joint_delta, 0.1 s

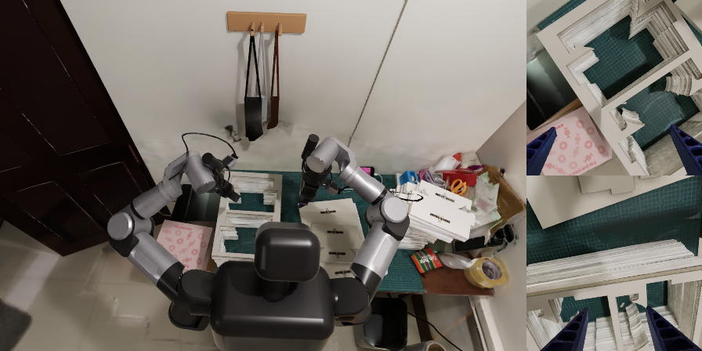R joints -98 -56 59 -84 -106 99 63, 398 -115 307, -7 8 -99, -99 14 8, 52. L joints -77 74 -34 -111 93 92 66, 412 173 343, 35 -24 -91, -57 -82 0, 103. Camera -186 34 1368, 55 0 -84, 3 -100 2

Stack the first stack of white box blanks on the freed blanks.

R564483416486525499392501 L500500500500500500500501
